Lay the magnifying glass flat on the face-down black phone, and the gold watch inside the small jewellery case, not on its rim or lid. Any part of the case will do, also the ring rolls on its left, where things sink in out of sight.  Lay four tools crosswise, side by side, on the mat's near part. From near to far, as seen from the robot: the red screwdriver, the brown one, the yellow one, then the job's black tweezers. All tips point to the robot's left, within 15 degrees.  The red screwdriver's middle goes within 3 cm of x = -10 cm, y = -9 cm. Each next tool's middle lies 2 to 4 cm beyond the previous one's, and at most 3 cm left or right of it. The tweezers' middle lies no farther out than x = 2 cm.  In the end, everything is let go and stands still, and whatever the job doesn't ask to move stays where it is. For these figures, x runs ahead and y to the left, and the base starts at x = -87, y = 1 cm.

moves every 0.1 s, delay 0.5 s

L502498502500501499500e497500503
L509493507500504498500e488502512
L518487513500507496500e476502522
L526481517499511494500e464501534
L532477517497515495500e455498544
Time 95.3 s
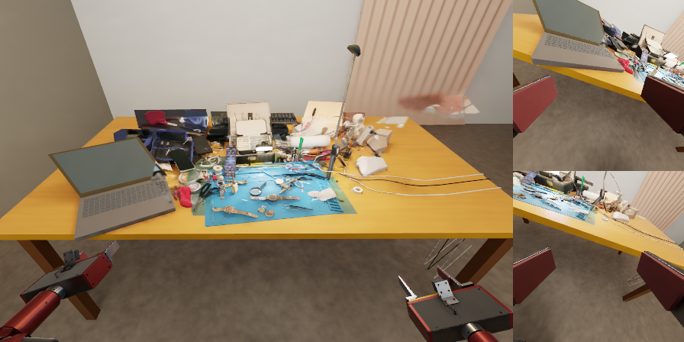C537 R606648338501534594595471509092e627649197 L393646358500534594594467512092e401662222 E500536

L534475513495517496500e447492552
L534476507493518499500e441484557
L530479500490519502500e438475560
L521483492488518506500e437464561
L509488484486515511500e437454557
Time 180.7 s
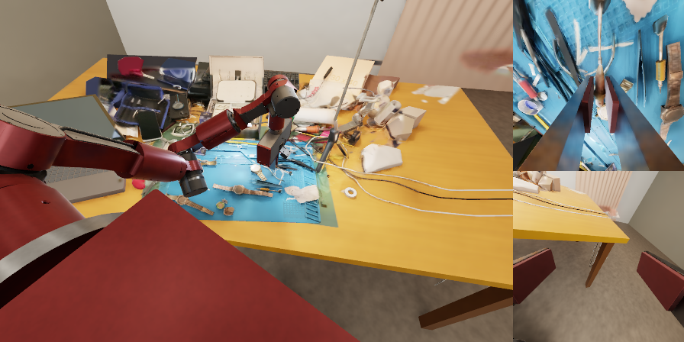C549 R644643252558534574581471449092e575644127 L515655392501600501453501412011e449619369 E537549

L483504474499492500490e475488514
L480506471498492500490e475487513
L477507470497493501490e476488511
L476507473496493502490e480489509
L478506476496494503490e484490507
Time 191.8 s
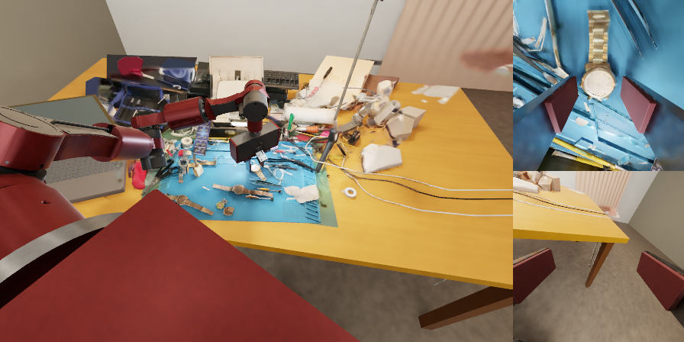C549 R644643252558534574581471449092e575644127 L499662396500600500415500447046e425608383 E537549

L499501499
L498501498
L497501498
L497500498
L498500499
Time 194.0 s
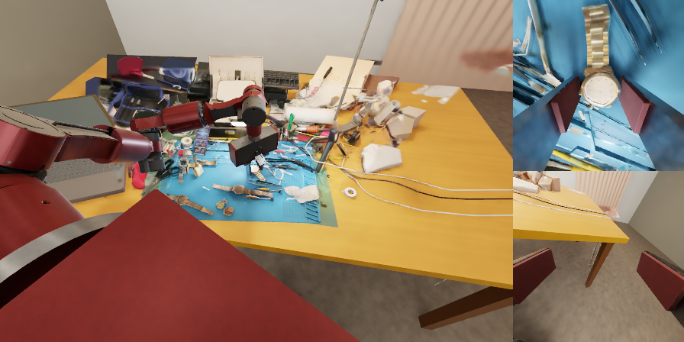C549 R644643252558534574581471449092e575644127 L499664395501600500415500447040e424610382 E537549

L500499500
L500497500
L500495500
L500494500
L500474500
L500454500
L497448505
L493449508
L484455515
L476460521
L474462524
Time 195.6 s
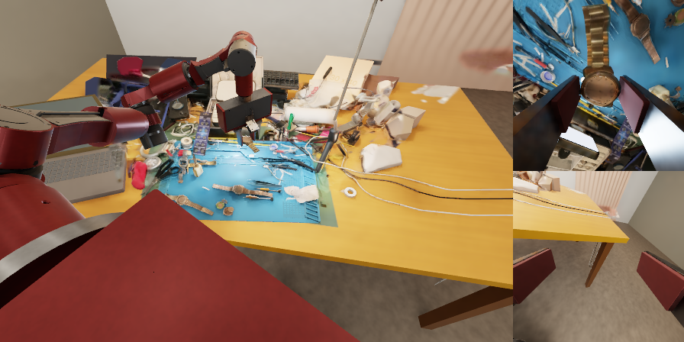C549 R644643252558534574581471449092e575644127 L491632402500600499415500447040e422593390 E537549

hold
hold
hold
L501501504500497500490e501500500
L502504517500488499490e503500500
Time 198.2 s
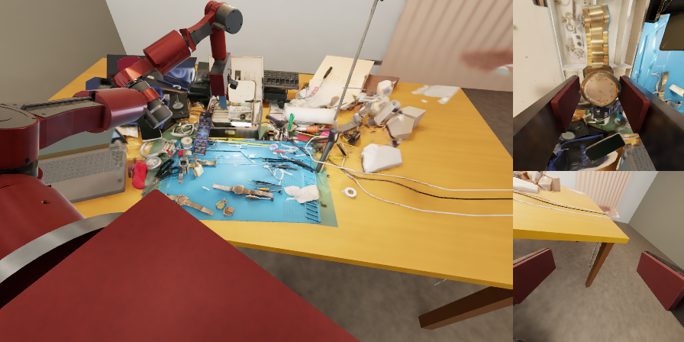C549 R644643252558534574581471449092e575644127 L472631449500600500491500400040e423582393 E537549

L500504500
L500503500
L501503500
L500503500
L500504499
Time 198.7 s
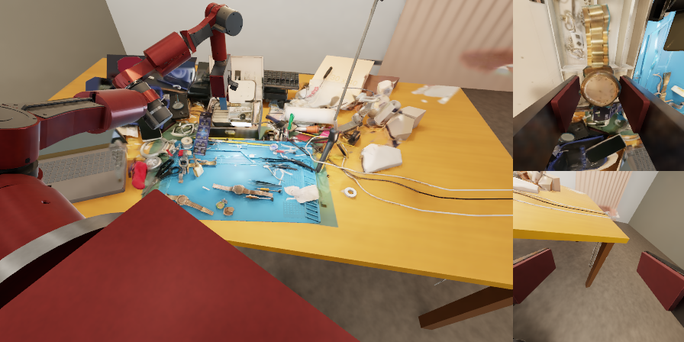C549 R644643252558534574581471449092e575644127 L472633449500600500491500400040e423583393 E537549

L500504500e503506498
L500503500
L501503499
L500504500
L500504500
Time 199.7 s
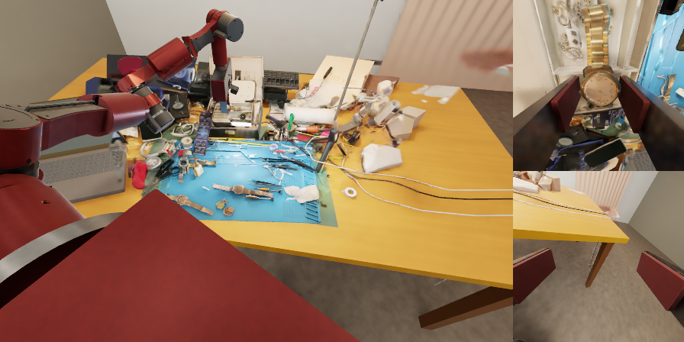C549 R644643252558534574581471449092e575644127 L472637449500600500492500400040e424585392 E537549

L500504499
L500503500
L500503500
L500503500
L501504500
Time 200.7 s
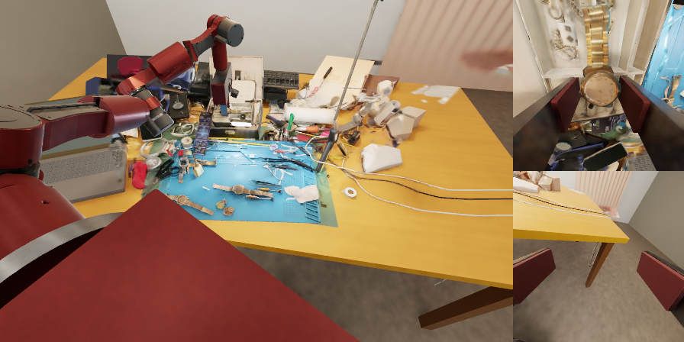C549 R644643252558534574581471449092e575644127 L472640449500600500492500400040e423587391 E537549

L500503500
hold
hold
hold
hold
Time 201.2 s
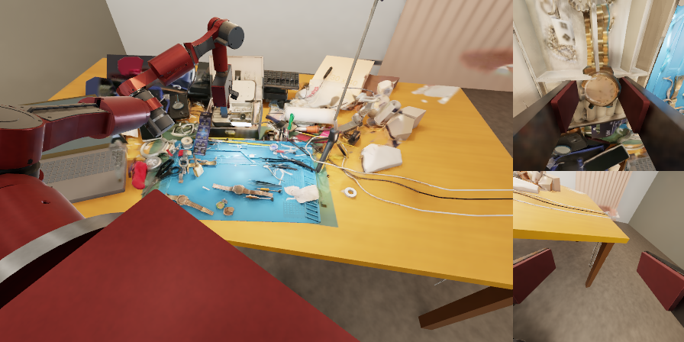C549 R644643252558534574581471449092e575644127 L472642449500600499491499400040e424588391 E537549

L500500500500500500514
L500500500500500500511
L500500500500500500505
hold
hold
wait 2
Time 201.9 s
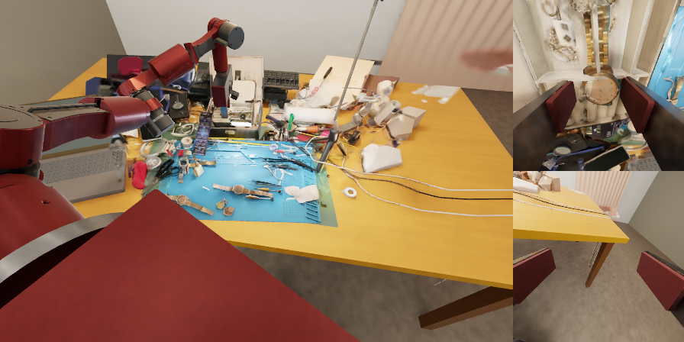C549 R644643252558534574581471449092e575644127 L472642449500600499491499400049e424588391 E537549

L500496500
L500491500
L500475500
L500459500
L503471495
L505488491
L504493489
L504493489
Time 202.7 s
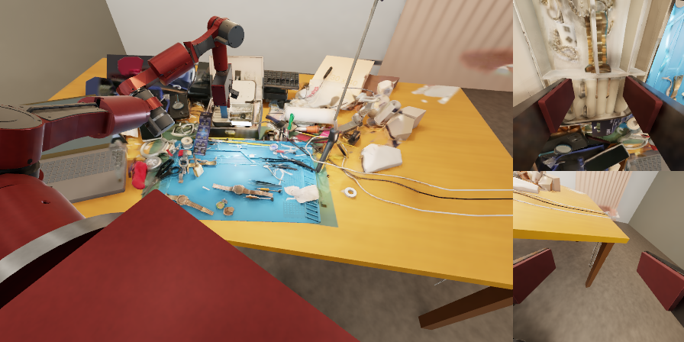C549 R644643252558534574581471449092e575644127 L472639449500600499491499400052e424587391 E537549

L504494489
L504494489
L504495490
L505496489
L505497488
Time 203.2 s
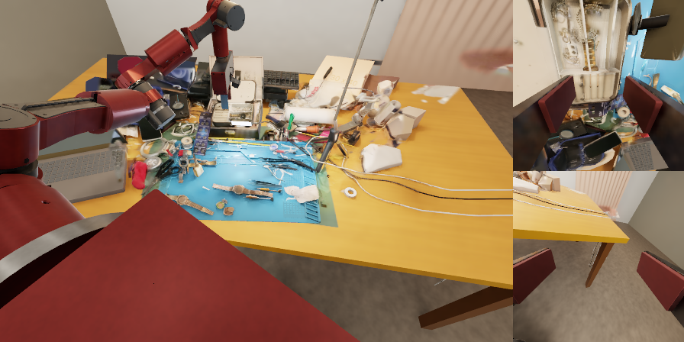C549 R644643252558534574581471449092e575644127 L474628445500600499490499400052e424583392 E537549

L505498488
L506498488e504510497
L506499488e504510497
L506499488
L505498489
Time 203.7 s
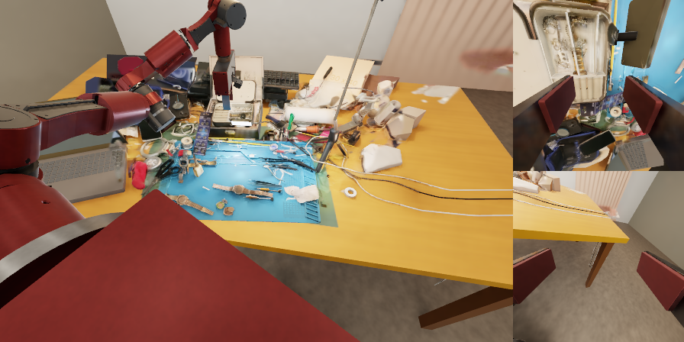C549 R644643252558534574581471449092e575644127 L476625439500600500491500400052e424585392 E537549

L505498489
L505499488
L506499487
L506498487
L506498488
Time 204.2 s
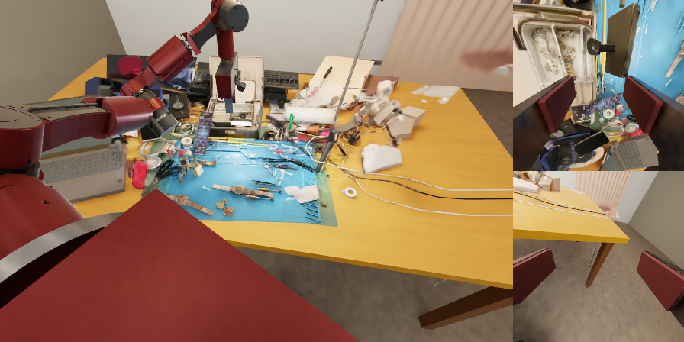C549 R644643252558534574581471449092e575644127 L479624433500600500491500400052e426588391 E537549

L506499488
L505499489
L505499489
L506498488
L506498488
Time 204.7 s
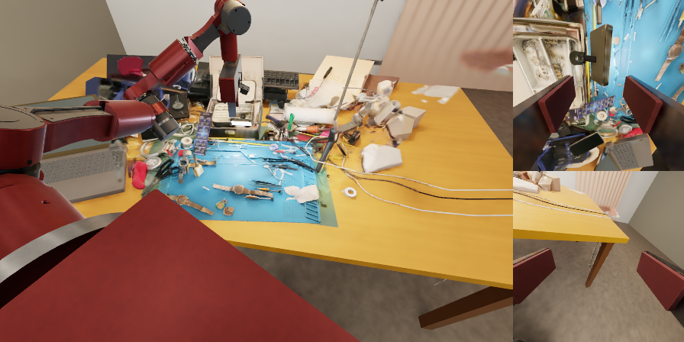C549 R644643252558534574581471449092e575644127 L482623426500600500491500400052e427591390 E537549

L506499488501501499500
L506499488
L505498487
L505498488
L505499489
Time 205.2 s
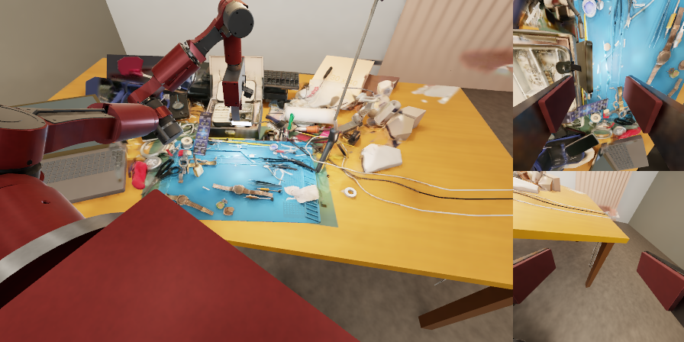C549 R644643252558534574581471449092e575644127 L485622420500600499491500400052e429593389 E537549

L506499488
L506499488
L506499488
L506498488
L505498488
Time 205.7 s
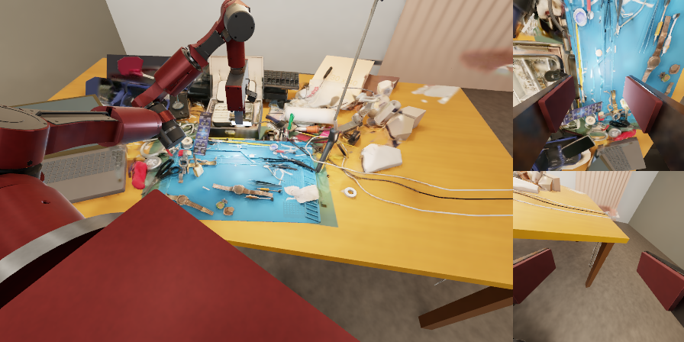C549 R644643252558534574581471449092e575644127 L488621413501600500490500400052e431595388 E537549

L505499489
L503499494
L503499494
L504499493
L503499493
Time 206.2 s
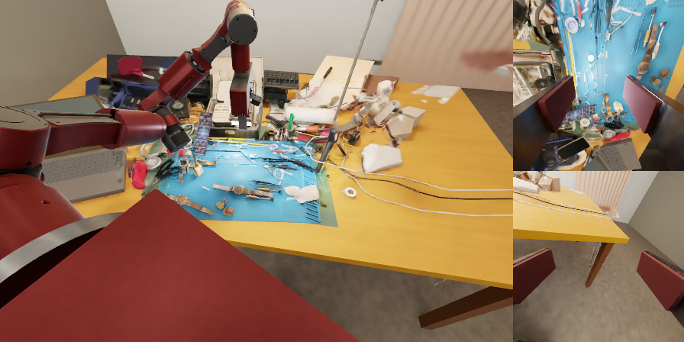C549 R644643252558534574581471449092e575644127 L491621407501600500490500400052e435597387 E537549

L503499493
L503500494
L502500495
L502499495
L502499495
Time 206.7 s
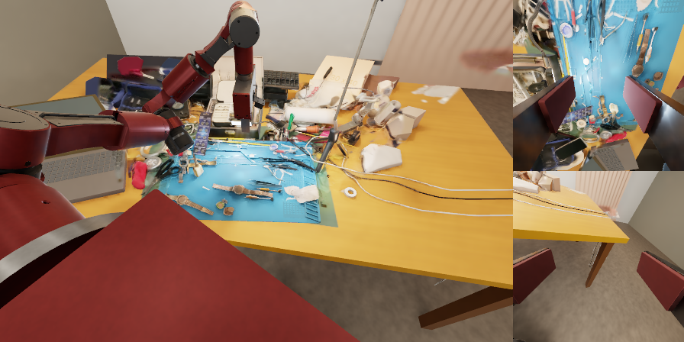C549 R644643252558534574581471449092e575644127 L493620403501600500490500400052e437598386 E537549

L502499496
L502499497
L501500497
L501500497
L501500497
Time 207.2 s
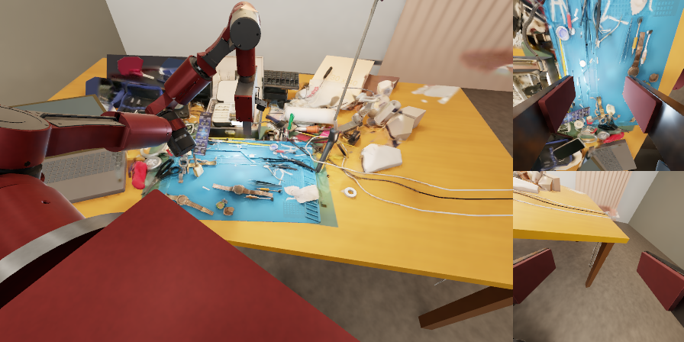C549 R644643252558534574581471449092e575644127 L495620400501600500490500400052e439599385 E537549

L501499497
L501499497
L502500497
L502500497
L501499498
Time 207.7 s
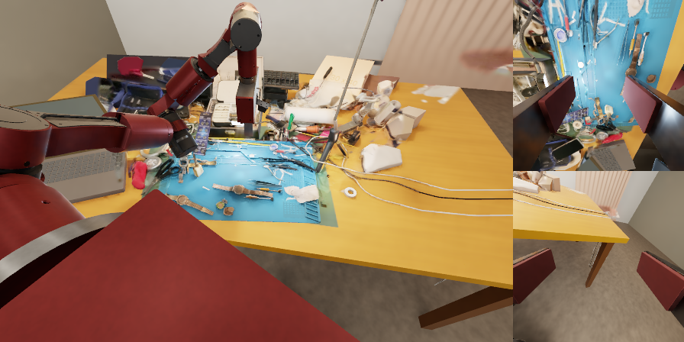C549 R644643252558534574581471449092e575644127 L495620398501600500490500400052e440600384 E537549

L501499498
L501500497
L501500497
hold
hold
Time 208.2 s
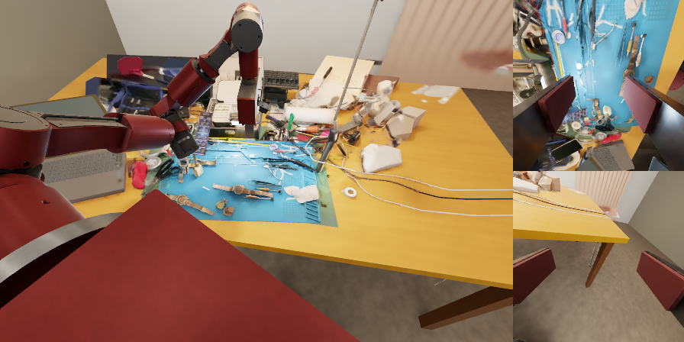C549 R644643252558534574581471449092e575644127 L496619396501600500490500400052e441600384 E537549

hold
hold
L503504502501499501500e500500500
L512515508505497501500e500502500
L522528515511495501500e500504499
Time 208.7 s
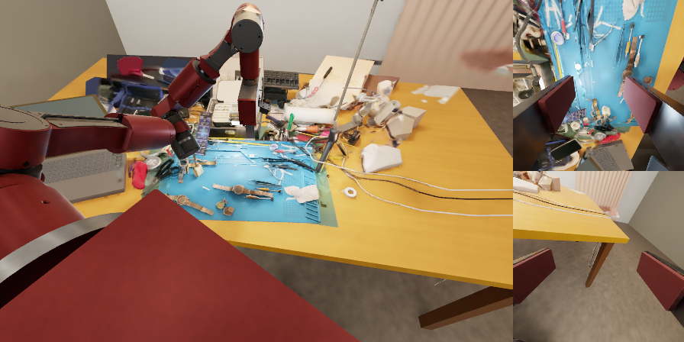C549 R644643252558534574581471449092e575644127 L497619395501600500490500400052e442600384 E537549

L528539520516495501500e500507498
L531546523519497500500e500508497
L532547523521500499500e500509497
L531544520521504499500e500509496
L529538514519507499500e501508496
L523529507514507498500e500507497
L514517503508505499500e500505498
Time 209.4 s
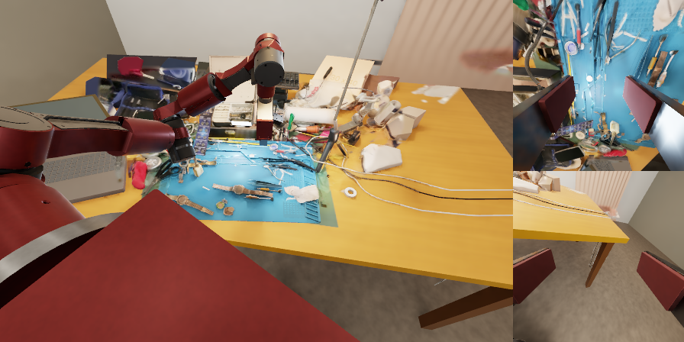C549 R644643252558534574581471449092e575644127 L508633402500598519496519402051e443602383 E537549

L505507500503502500500e500502499
hold
hold
hold
hold
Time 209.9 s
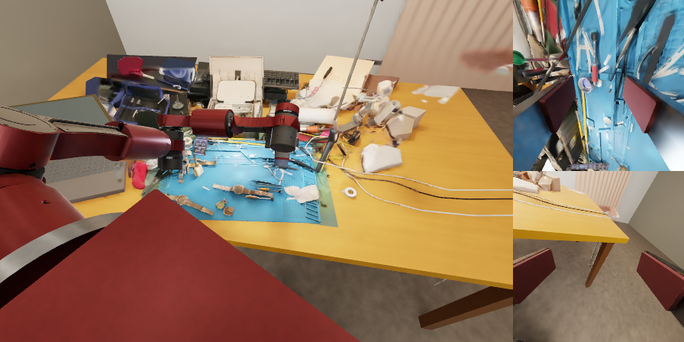C549 R644643252558534574581471449092e575644127 L523652409506587549490550414051e443606381 E537549

L501500501500500500462
L502501502500500500462
L502501502499500500487e504516489
L502501502e506521485
L503503500
L502503500
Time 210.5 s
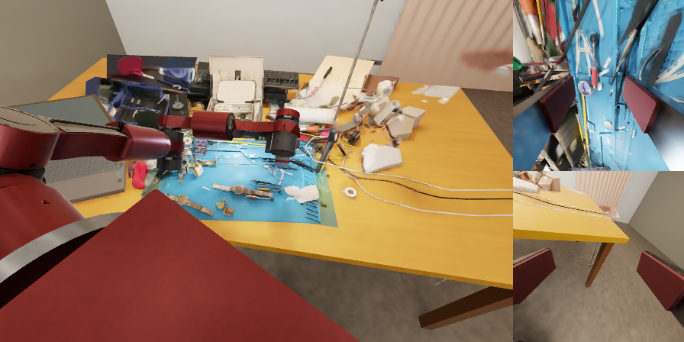C549 R644643252558534574581471449092e575644127 L523653410506586551490551415039e443607381 E537549

L502502501e505513489
L502502502e507516486
L503502502499499500500
L503502501
L502501502
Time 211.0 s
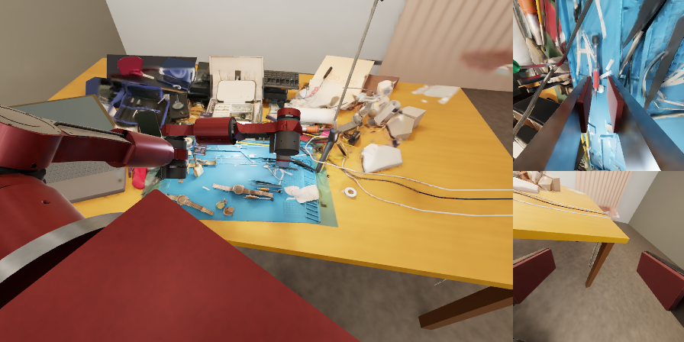C549 R644643252558534574581471449092e575644127 L524654411506586550490550414016e445612377 E537549

L502501502499501500500e504509492
L503501501e505510490
L503502500
L502502501
L502502502499500500500
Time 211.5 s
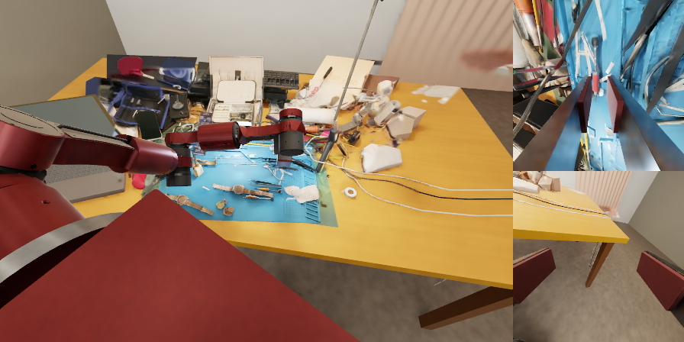C549 R644643252558534574581471449092e575644127 L525656412505587550490550414015e447616373 E537549

L502501502
L502501501
L502502501e504505494
L502502502e504505494
L502502501499499500500
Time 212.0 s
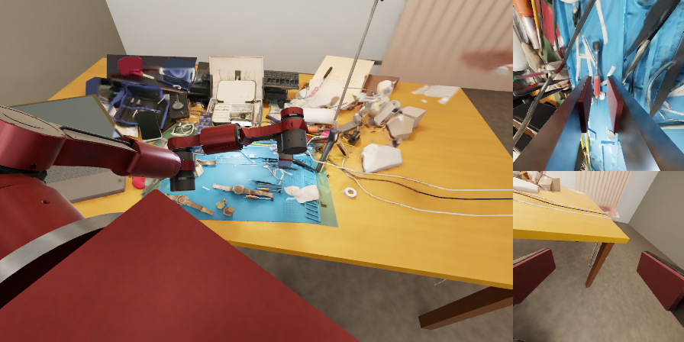C549 R644643252558534574581471449092e575644127 L526656412506587549490549413015e449618371 E537549

L501502501
L502502501
L502502501
L502502501
L502502502499500500500
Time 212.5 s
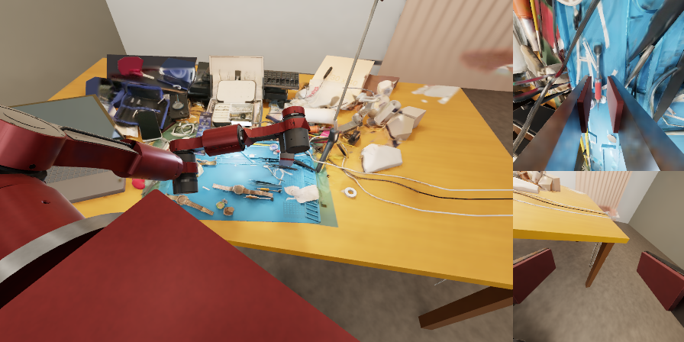C549 R644643252558534574581471449092e575644127 L527657413505588548490548413015e450619370 E537549

L503502502
L502502501
L502502501
L502502502
L502501501499500500500
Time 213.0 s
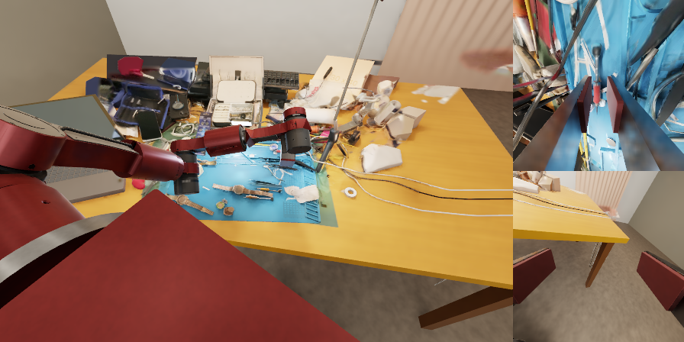C549 R644643252558534574581471449092e575644127 L528658414505588547490547413015e451619369 E537549

L502501501
L502502501
L502502501
L502502502
L502502502499500500500
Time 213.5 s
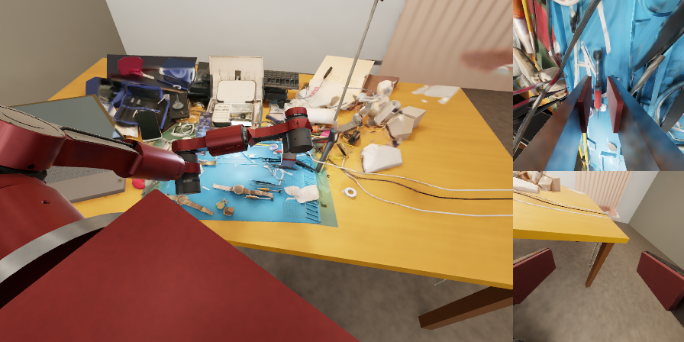C549 R644643252558534574581471449092e575644127 L529659414505588547491547412015e452619369 E537549

L502502501
hold
hold
hold
hold
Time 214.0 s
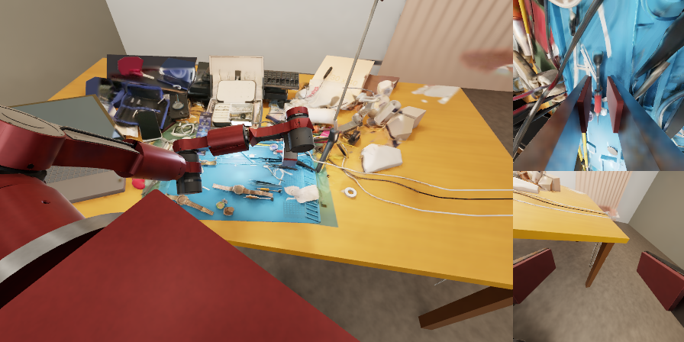C549 R644643252558534574581471449092e575644127 L530660415505589546491546412015e452618369 E537549

L501500501
L502501501
L503501501
L503501501
L502501501
L502501501
L501502501
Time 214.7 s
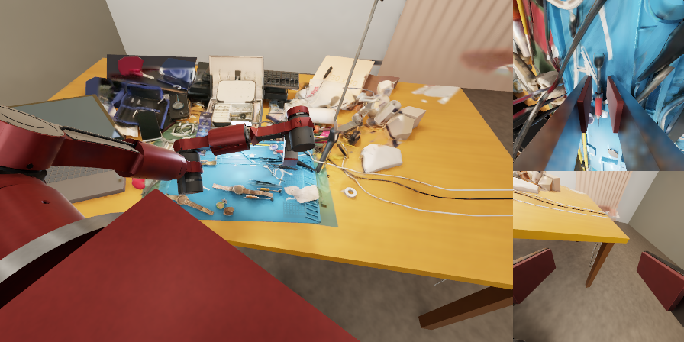C549 R644643252558534574581471449092e575644127 L531661415505589545491546411015e453618369 E537549

L500503502
L500503501
L500502501
L500503502
L500503502
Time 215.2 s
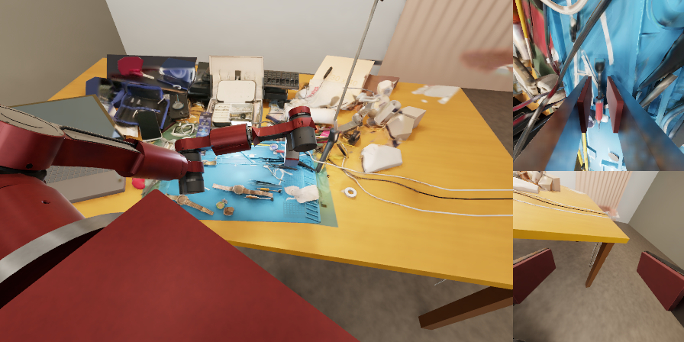C549 R644643252558534574581471449092e575644127 L532662416505589545491545411015e454618369 E537549

hold
hold
hold
hold
L500499499
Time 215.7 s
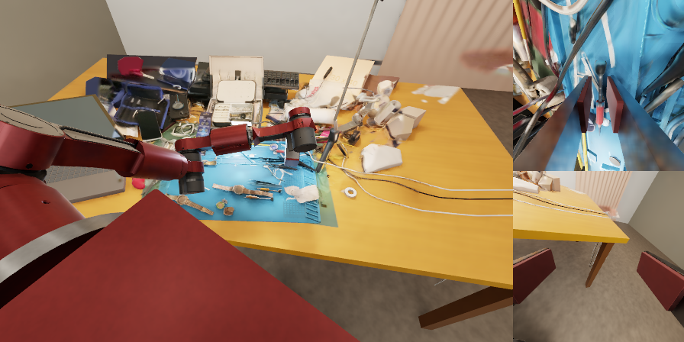C549 R644643252558534574581471449092e575644127 L532662417505589545491545411015e454618369 E537549

L499498499
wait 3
L500502501500500500495
L500502501500500500495
L500501501500500500494
L500501500500500500495
L500500500500500500495
hold
hold
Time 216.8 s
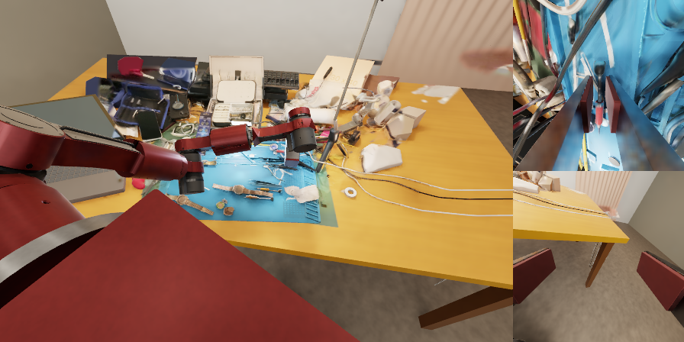C549 R644643252558534574581471449092e575644127 L532663416506589545491545411012e454618369 E537549

hold
hold
L500500500500500500505
L500498499500500500490
L500497498
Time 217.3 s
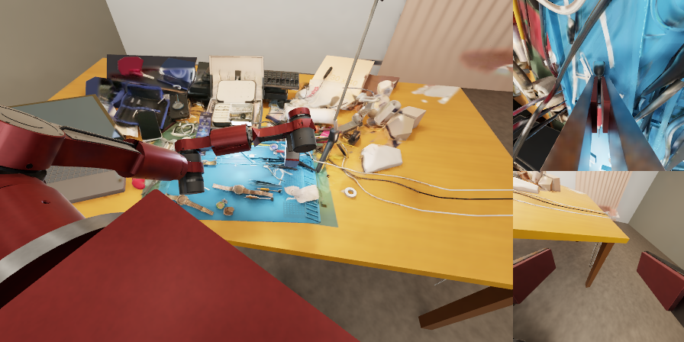C549 R644643252558534574581471449092e575644127 L532663416506589545491545411003e454618369 E537549

L500495498
L499494497
L499489495
L499486494
L500481492
L500478490
L500487495
L500497499
hold
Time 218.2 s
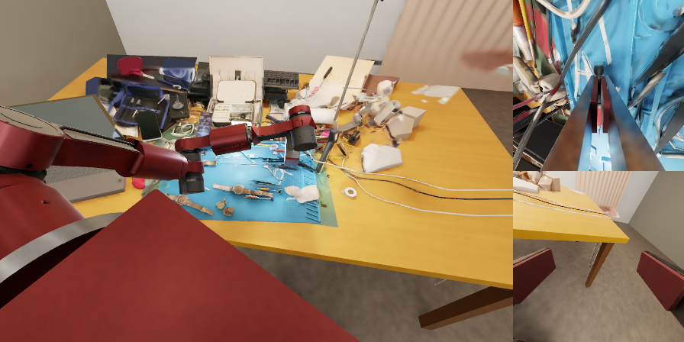C549 R644643252558534574581471449092e575644127 L532659415505589545490545411003e454618369 E537549

hold
L500500495499500499498e497499502
L498502482496501497498e490498506
L493505465491502496498e481496511
L486508448487503497498e474493515
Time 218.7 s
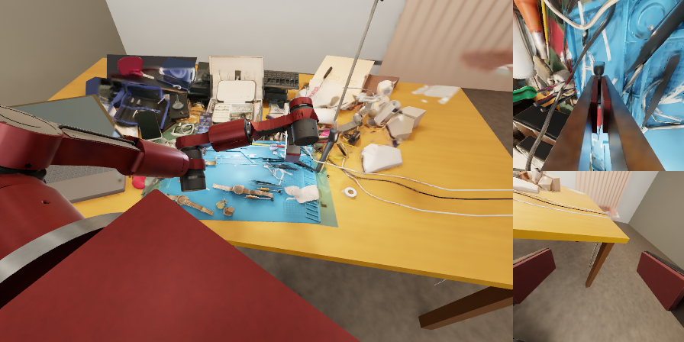C549 R644643252558534574581471449092e575644127 L531653412506589545490546412003e454616370 E537549

L474512435484504500498e469491517
L461513426482504503498e466490517
L450511425482504506498e466490515
L445508432483503508498e469490513
L451505447487502508498e476492509
L468502469493502505498e485495505
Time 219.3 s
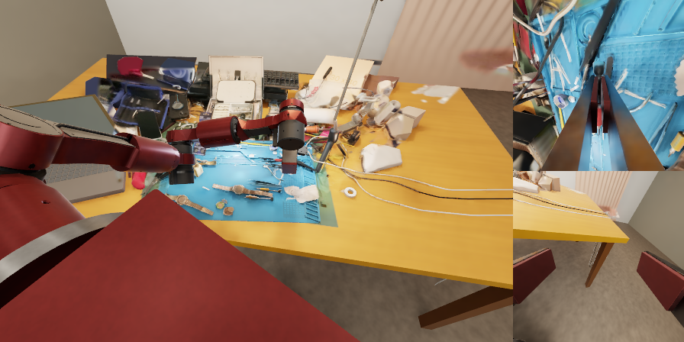C549 R644643252558534574581471449092e575644127 L528655393512595530490531406003e447614375 E537549

L488501490498501502498e494498502
L498501499
hold
hold
hold
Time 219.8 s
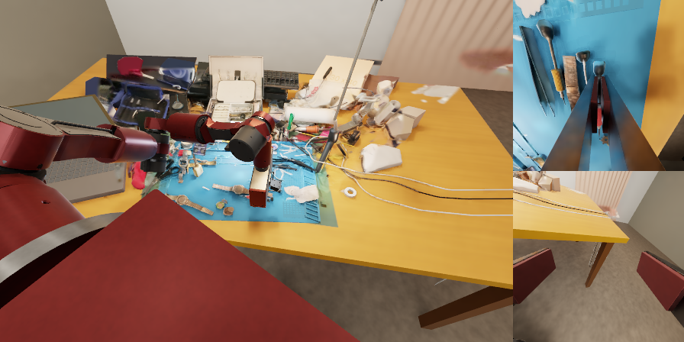C549 R644643252558534574581471449092e575644127 L503659359502600501483501401003e432609382 E537549

L500501500
L500502500
L500503500e502520487
L500504499e503526483
L500505498
L500504499
L500503500e504520485
L500503500499500500498e505525480
L501504498
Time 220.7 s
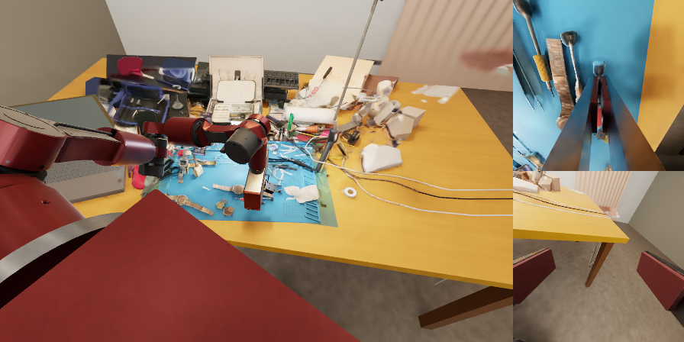C549 R644643252558534574581471449092e575644127 L500660358500600500483500401003e430613380 E537549

L500503499
L500503500e504513488
L500503501e505516485
L500503499
L500500500
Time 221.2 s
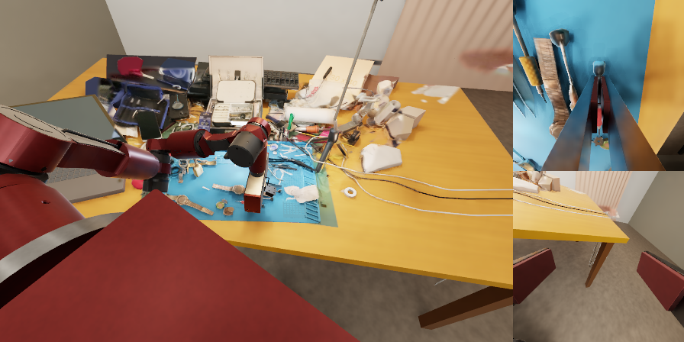C549 R644643252558534574581471449092e575644127 L501662357500600499483499401003e432622373 E537549

L500500500
hold
hold
L500500500500500500514
L500500500500500500508
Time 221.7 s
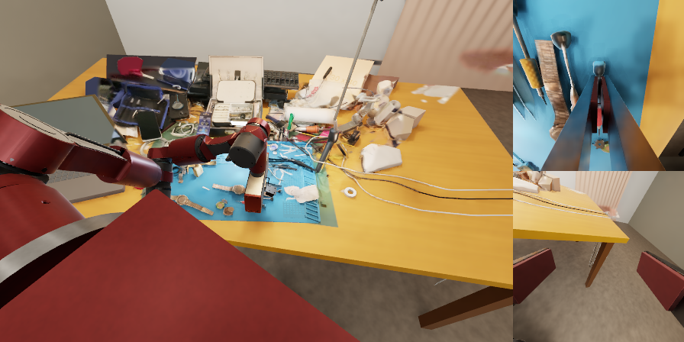C549 R644643252558534574581471449092e575644127 L501663358501600499483499401003e433626369 E537549

hold
hold
hold
hold
hold
hold
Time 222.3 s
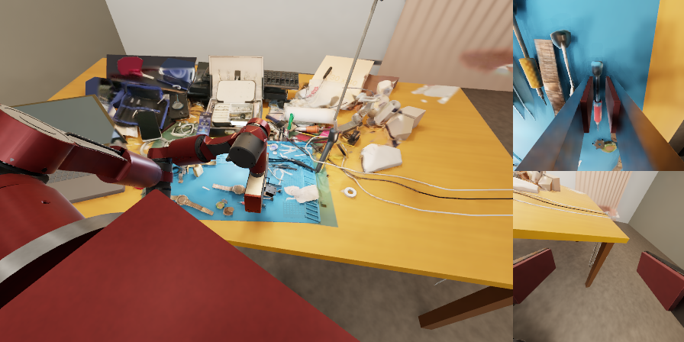C549 R644643252558534574581471449092e575644127 L501663358501600499483499401012e433626369 E537549

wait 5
L500497500500500500509
L500495500500500500509
L500478501
L499461502e519492503
L496456507e517488506
L493458510
L491458513
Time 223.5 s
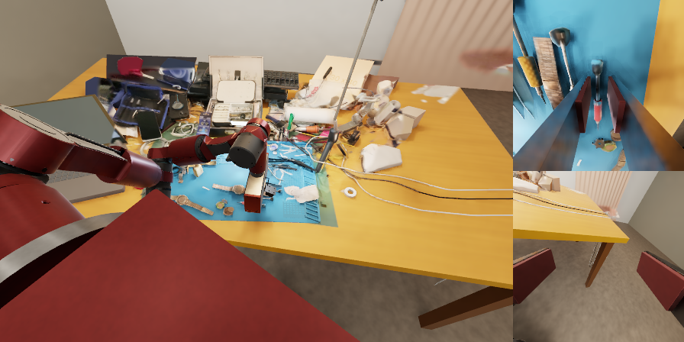C549 R644643252558534574581471449092e575644127 L501663358500600499483499401018e433625369 E537549

L489459514
L489459514
L490459514
L494477508
L499495502e497493505
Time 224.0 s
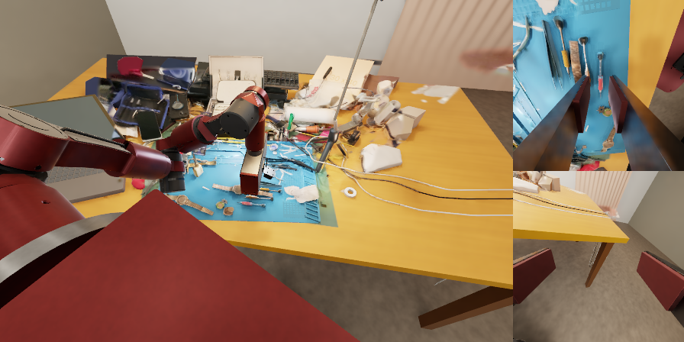C549 R644643252558534574581471449092e575644127 L498643360500600499482499402019e440619373 E537549

Le497497503
hold
hold
hold
hold
